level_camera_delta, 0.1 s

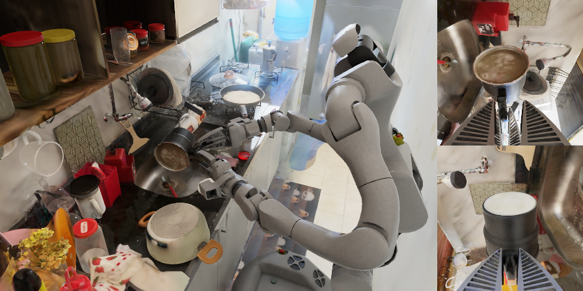R -67 759 1123, -95 17 -27, 19 98 -3, 22. L -63 739 993, -52 11 85, -14 -99 4, 41. Camera 934, 0 56 83, 100 0 0

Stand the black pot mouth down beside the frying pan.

R510497511514503495478 L529504462491498505501
